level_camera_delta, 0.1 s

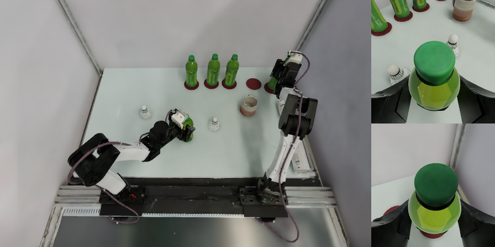R 496 803 799, 30 21 93, 95 3 -31, 66. L -10 817 479, 68 20 71, 72 0 -70, 66. Camera 939, -2 86 51, 100 2 0

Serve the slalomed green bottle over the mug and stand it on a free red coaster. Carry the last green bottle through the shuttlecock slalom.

R495507502499496497459 L500500500500500500459
